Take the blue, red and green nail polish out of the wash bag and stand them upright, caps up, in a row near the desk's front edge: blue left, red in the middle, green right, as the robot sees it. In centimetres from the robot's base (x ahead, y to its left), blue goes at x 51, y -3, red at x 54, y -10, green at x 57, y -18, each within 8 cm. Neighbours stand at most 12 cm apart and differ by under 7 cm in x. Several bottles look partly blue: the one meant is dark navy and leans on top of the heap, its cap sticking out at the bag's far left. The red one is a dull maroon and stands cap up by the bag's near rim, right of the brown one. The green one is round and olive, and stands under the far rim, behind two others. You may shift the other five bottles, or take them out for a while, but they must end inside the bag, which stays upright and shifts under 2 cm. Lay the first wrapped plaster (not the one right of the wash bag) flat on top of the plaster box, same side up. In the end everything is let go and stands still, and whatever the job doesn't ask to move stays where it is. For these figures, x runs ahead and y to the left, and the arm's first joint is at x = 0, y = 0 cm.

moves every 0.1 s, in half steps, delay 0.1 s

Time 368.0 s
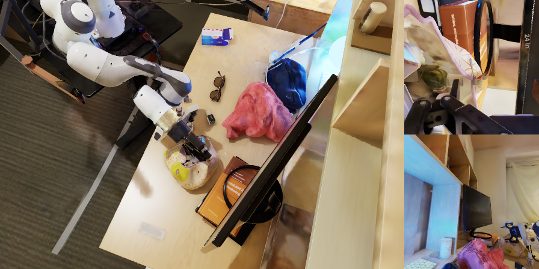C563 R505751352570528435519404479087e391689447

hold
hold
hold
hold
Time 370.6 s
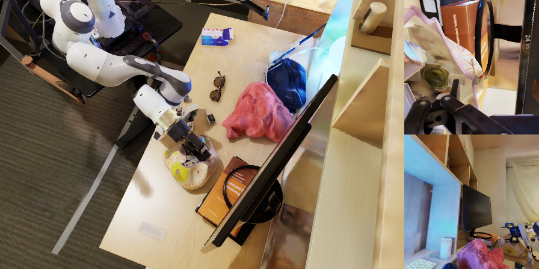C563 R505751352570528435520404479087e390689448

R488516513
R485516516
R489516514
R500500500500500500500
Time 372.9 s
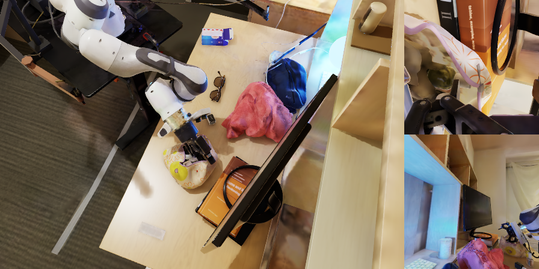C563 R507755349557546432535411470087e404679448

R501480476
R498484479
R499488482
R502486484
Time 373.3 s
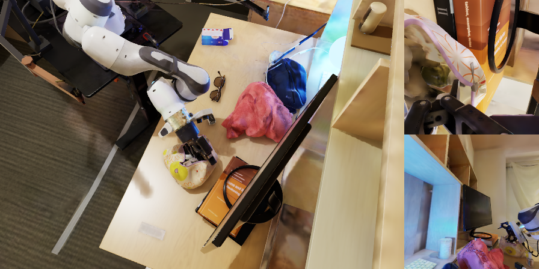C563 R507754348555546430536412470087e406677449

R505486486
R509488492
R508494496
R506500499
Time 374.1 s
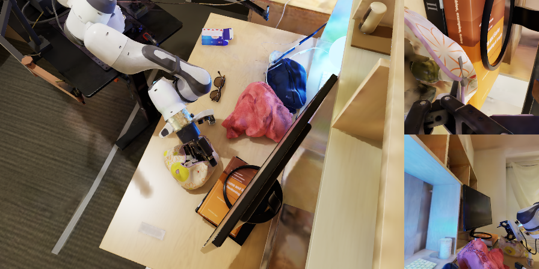C563 R507751346554545429535411470087e409675449

R499504502
R499504502
R499504502
R499504502
R499504502
R499504502
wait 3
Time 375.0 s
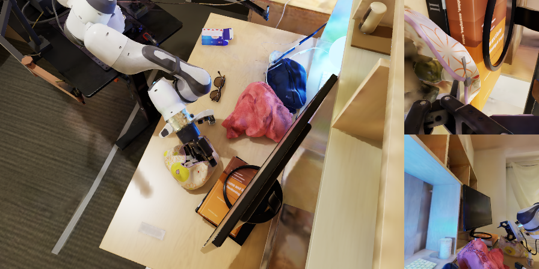C563 R507752346554546430535411470087e409675449

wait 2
R500496500
R500496500
R493496502500496500500
R487496508497494500500
R482500501497494500500
R480506497
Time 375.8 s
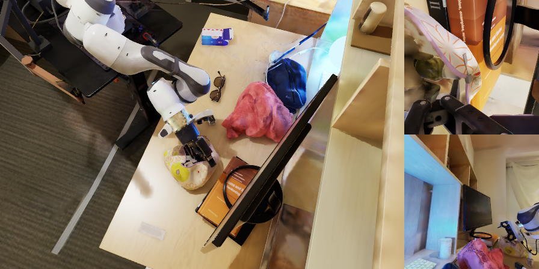C563 R506752345555545430535411470087e408676449

R485512494
R492512494
R498510499
R502510501
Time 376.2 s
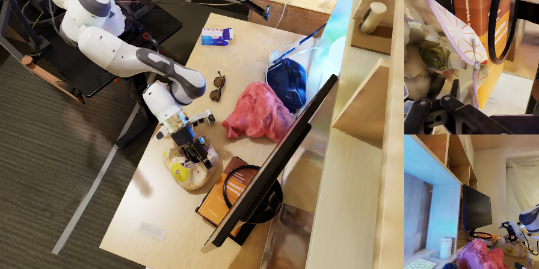C563 R503753344555545430535411471087e405677448

R499510504
R497510508
R494508511e496494499
R492506514500500500500e494492501
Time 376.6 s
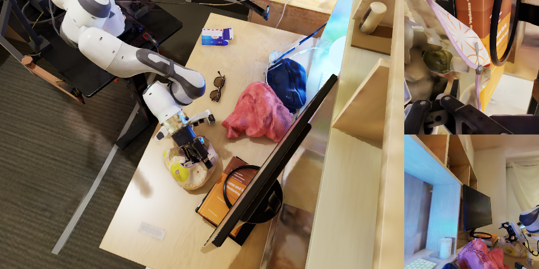C563 R504754345556545431536411471087e404677448

R490506517
R487506518
R486502515
R488502513
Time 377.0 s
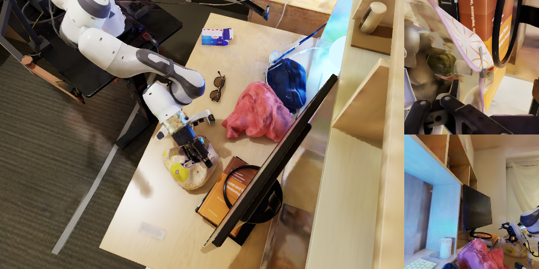C563 R504755346556545431535411470087e404677448

R487500510
R488500509
R488500509
R488498509
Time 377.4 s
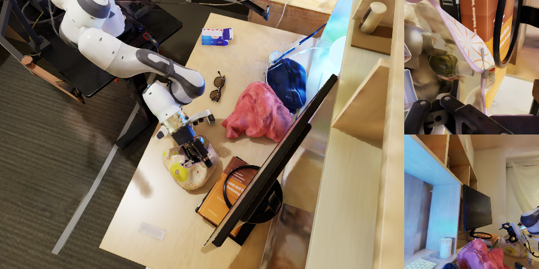C563 R504755346556545431535411470087e404677448

R490500507
R491500506
R495500504
hold
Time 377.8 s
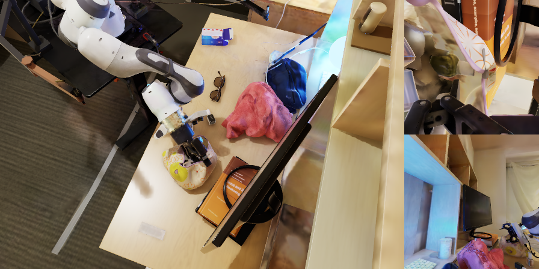C563 R503755347556545430535411471087e403677448

hold
hold
hold
hold
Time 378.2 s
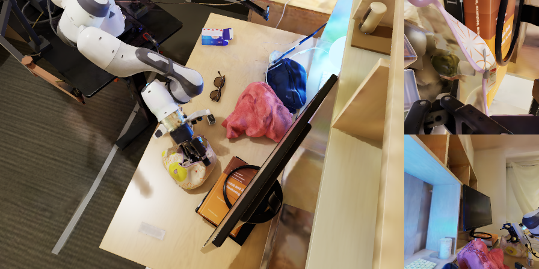C563 R502755348556545431536411471087e403676448

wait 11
R505494496
R506490495
R508490489
R509494484
R510502483
R512508481
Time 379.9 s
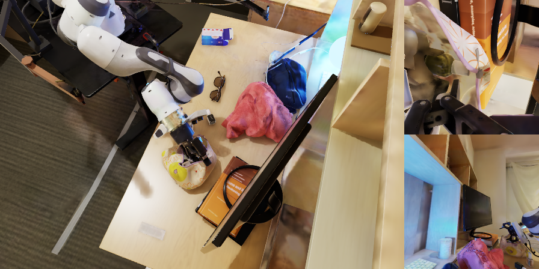C563 R503754347556545430536411471087e404675448

R509510484
R505512486
R503514490
R502514491
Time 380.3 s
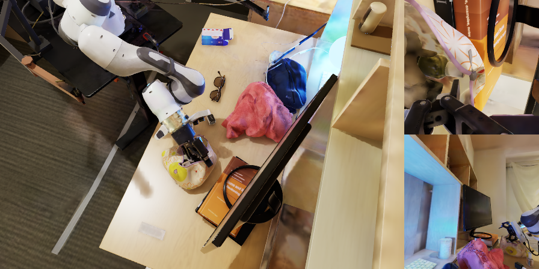C563 R504753346556545431535411471087e405676448

R500512493
R501510496
R500506497
R500504500
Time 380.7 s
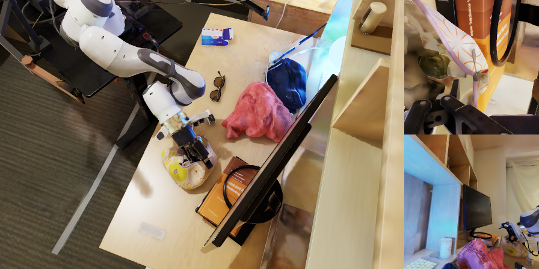C563 R504754345556545431535411470087e406676449

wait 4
R500498497
R501498496
R503500492
R507502490
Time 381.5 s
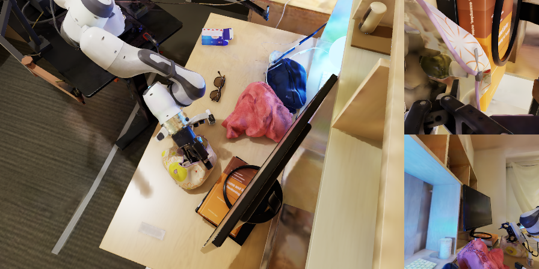C563 R504755344556545430535411470087e406677449

R508504489
R510506487
R507508490
R503508492
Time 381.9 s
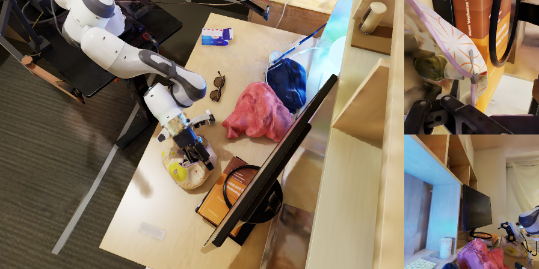C563 R505755343556545431535411470087e407678449

R501506496
R500506497
R500504497
R498504499
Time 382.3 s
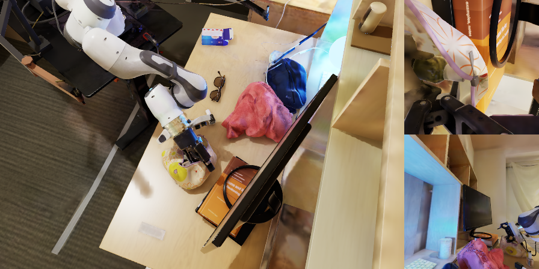C563 R505755342556545431535411471087e408679449

hold
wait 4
R503500500
R505502496
R508502499
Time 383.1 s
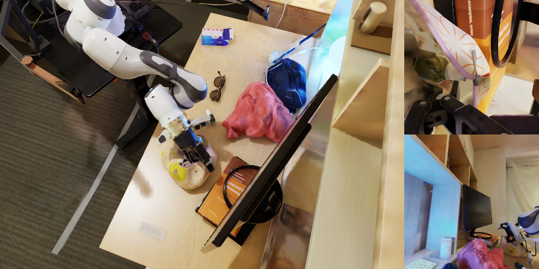C563 R505756342556545431536411471087e408679449

R509502502
R508500503
R509500504
R505500504
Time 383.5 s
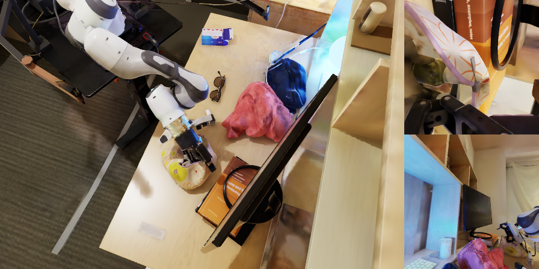C563 R507756342556546431536411471087e409679449

hold
hold
hold
hold
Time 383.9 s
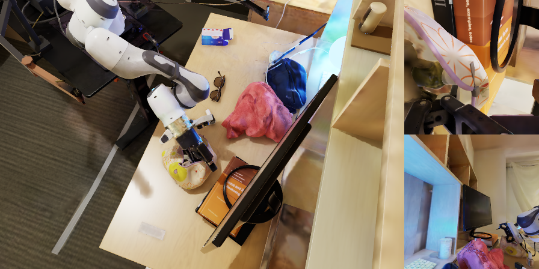C563 R507756343556546431536411471087e409679449

R497498500
R496498502
R496498505
R495498506
R494498508
R494498511
R494498511
R496498512
R496498512
R496498512
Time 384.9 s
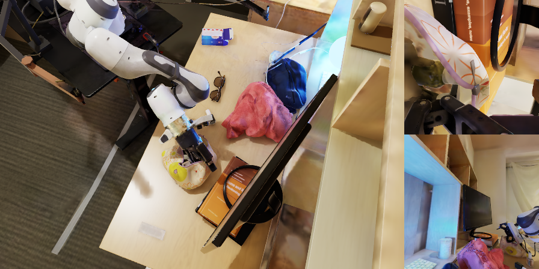C563 R507756343556545430536411471087e409679449

R496498512
R497498508
R496496505
R498494503
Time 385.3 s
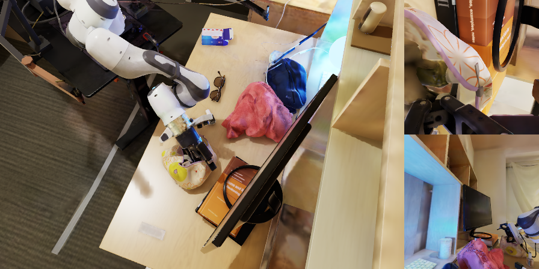C563 R507756344555545430536411471087e409679449

R499494502
R499494502
R502496501
R502496501
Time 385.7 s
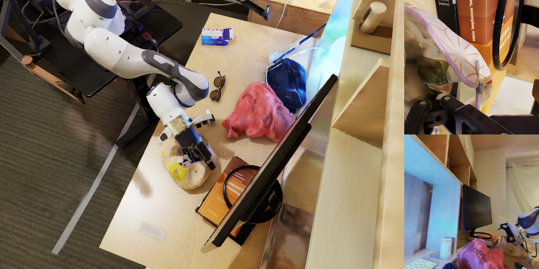C563 R506756344555545430536411470087e409679449

R504498501
R503498500
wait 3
R505502496
R508502493
R509504492
R510504487
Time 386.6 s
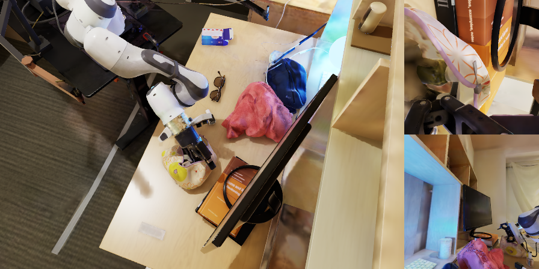C563 R507756345556545431536411471087e408678449

R511502488
R512502491
R512502491
R513502492
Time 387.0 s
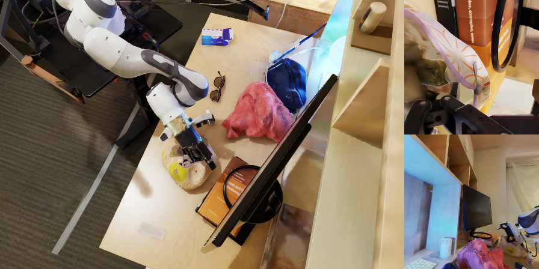C563 R507756344556546431536411471087e408678449

R513502492
R513502492
R513502492
R513502492
R510504493
R505506494
R499510494
R495512494
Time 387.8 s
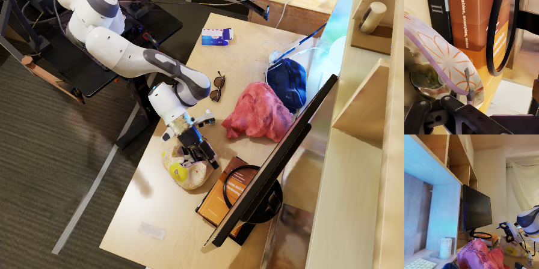C563 R509755344557545431536411471087e410678449

R495510496
R497506498
R497502500
hold
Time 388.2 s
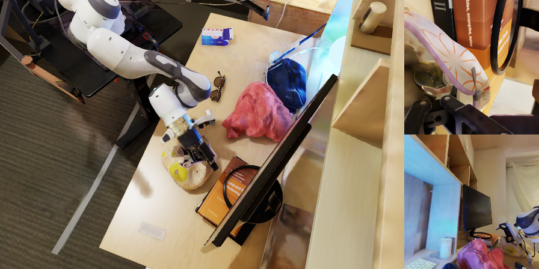C563 R509756343556545431536411471087e411680449

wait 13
R499498504500498500500
R501498506500496500500
R501498508500494500500
R502496511500492500500
R502496514500490500500
R501496516500488500500
R499496514502488501500
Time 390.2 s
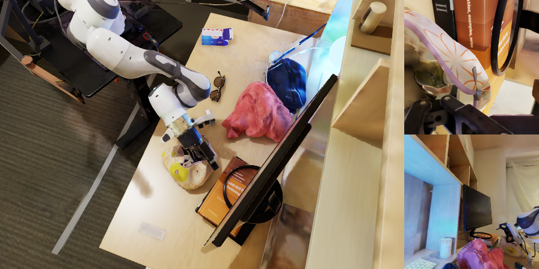C563 R509756344557545431536411472087e410679449

R499496514503488500500
R502496511503490500500
R503496510501490498500
R504496508500492500500
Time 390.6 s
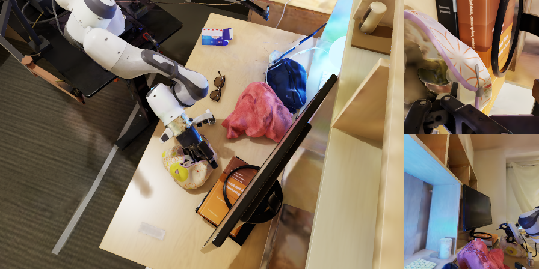C563 R508756345558546433537411472087e408679449

R504496505500492500500
R504498505500494500500
R503498502
hold
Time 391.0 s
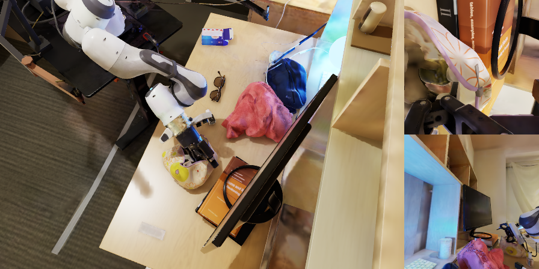C563 R509756346560546434538411473087e407678449

hold
hold
hold
hold
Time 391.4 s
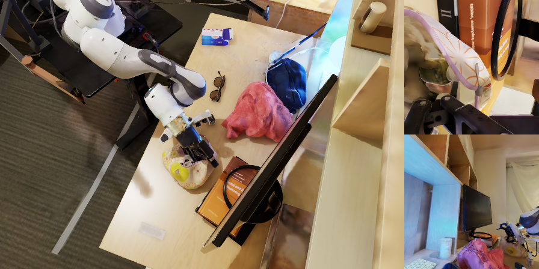C563 R509756346560546435538412473087e406678449

R498500496
R496500495499500504500
R496500492
R494500491498500506500
R491500488500500507500
R490502487498500509500
R486502485498502509500
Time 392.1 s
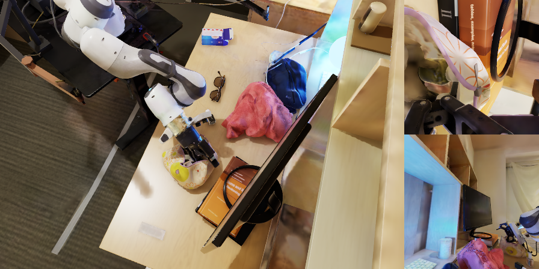C563 R509756346561546435540412475087e406678449

R488502483498502509500
R491502486500502507500
R492502487501502506500
R494500488501504506500
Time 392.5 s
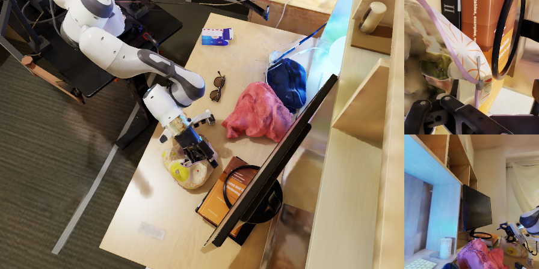C563 R508756346561547436542413475087e406677449

R494500488501504506500
R496500489499504504500
R497500490
R499500492
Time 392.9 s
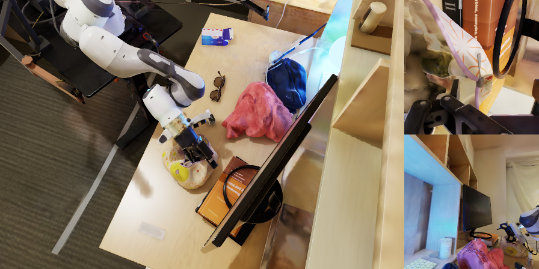C563 R507756345560548436543413475087e406676449

R499500492
R499500492
R498500493
R498502496
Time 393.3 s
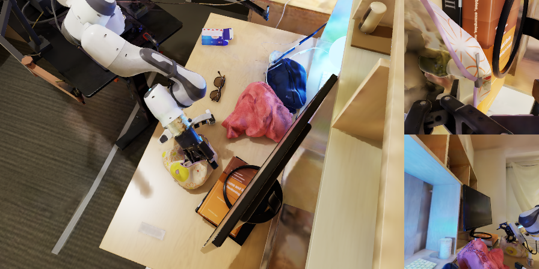C563 R508756345559548435544414475087e408676449

R497502498
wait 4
R500502500
R504504498
R507504498500500497500
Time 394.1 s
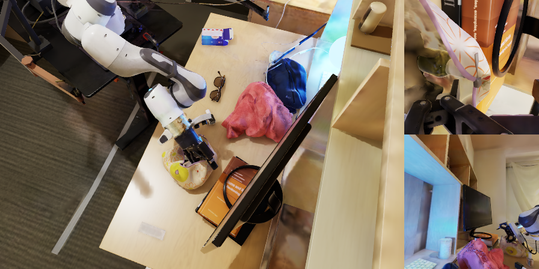C563 R507756344558548435544414475087e408676449

R510504497
R512504501
R516504505
R516502505
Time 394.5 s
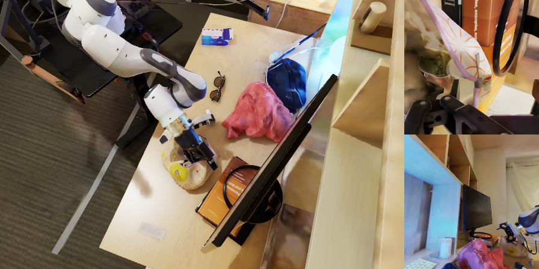C563 R507756344558548435543414475087e408676449

R515500504
R513500502
R510500500
R509500502
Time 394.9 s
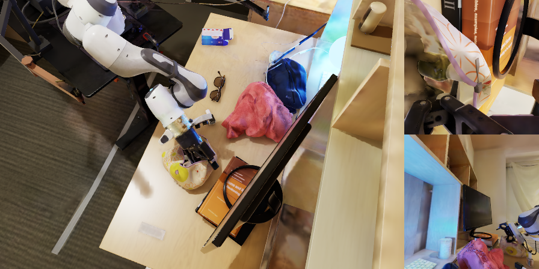C563 R508756344559548435543413475087e409676449

R507500500
R504498501
hold
hold
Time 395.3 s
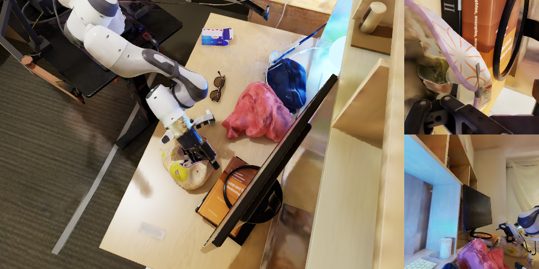C563 R509757345559548435543413475087e409677449

hold
hold
hold
hold
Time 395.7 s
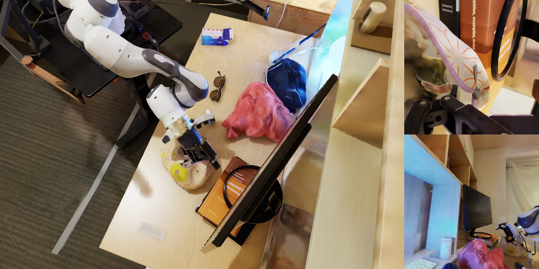C563 R510756345559548435543413475087e409677449

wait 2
R497502500
R497502500
R497504500
R497504500
R499504502
R500504500
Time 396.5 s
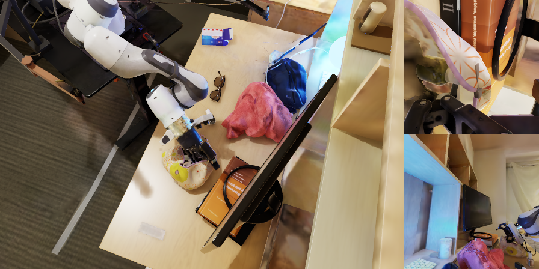C563 R509757344559547435543413475087e409678449

hold
R500504500
hold
R500504500
R500506500
R500506500
R500508500
R498508499
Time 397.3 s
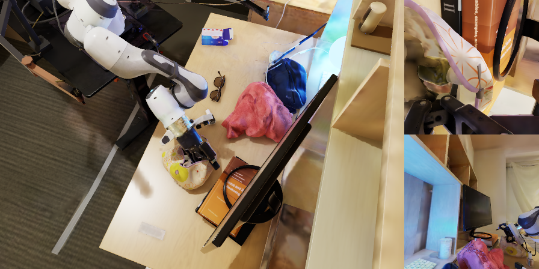C563 R509757344559547435542413476087e409678449

R500500500
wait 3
R500502500
R499504502
R498504503
R495506504
R494506505
R492506507
R491506508
R488506509
R491506508
R491506508
R493506510
R493506510
R493506510
R494506508
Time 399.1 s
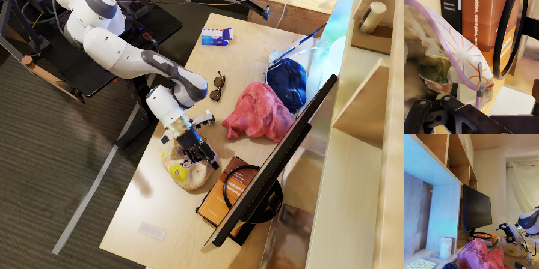C563 R509757345559547434542413475087e408678449

R495506506
R498506506
R498506506
R499506504
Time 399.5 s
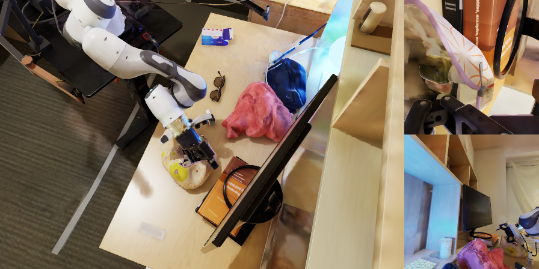C563 R508757345559547434542413476087e407678449

R499506504
R498502503
R498498503
R494496501
R494494498
R488492499
R486492499
R485490504
R484488508
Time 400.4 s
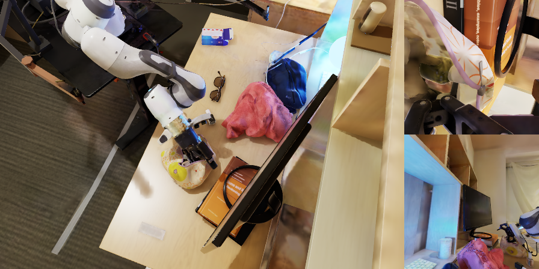C563 R507757345559547434542413475087e406678449

R487488508
R488484509
R489482512
R492482511
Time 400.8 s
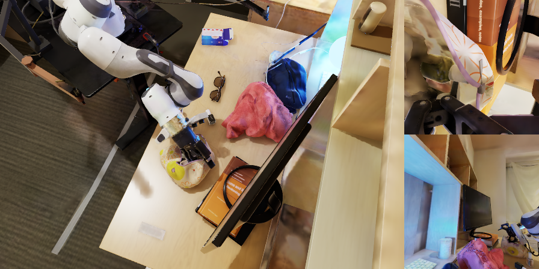C563 R505757346559547435542413475087e404677448

R495482506
R499484504
R502484501
R503484500
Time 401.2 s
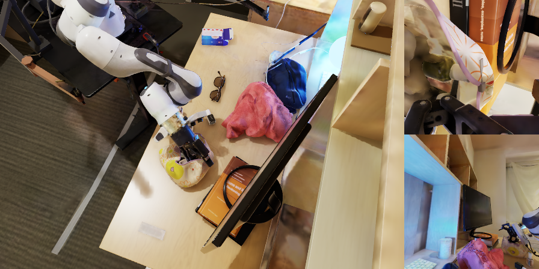C563 R504756347559548435542413475087e403675448

R503484500
R502484497
R502486497
R501488496
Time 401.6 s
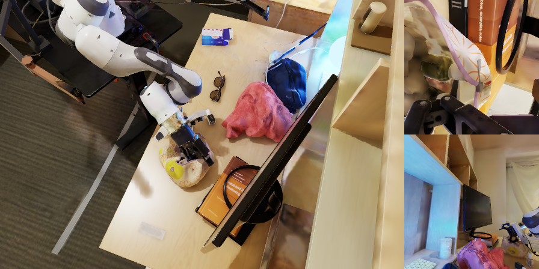C563 R504755347559547435542413475087e403675448

R501494498
hold
R500504500
R498506499
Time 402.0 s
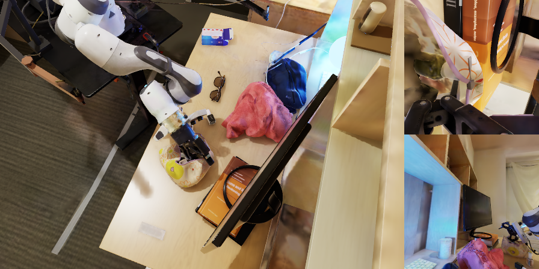C563 R504754347559547435543413476087e403674448

R498506499
R500504500
hold
hold
hold
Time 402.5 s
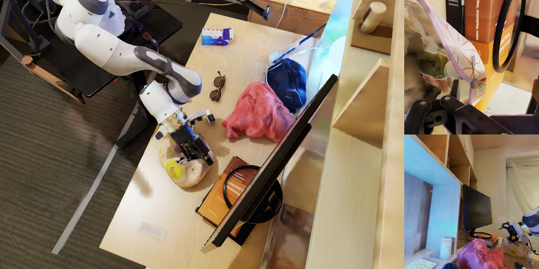C563 R504754347559547435543413475087e403674448

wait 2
R498500503
R491498508
R486498515
R483496520
R476488525502502501500
R470482530505502504500
R468474533508502506500
